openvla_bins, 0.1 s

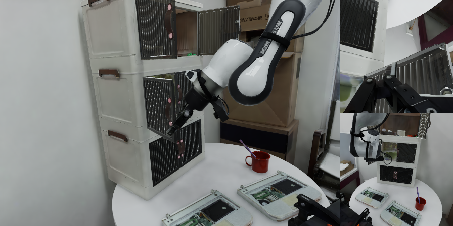R 2 57 685, -59 73 33, -19 27 -94, 70. Camera 580, -6 -96 -26

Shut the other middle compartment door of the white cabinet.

136 126 134 129 132 129 204
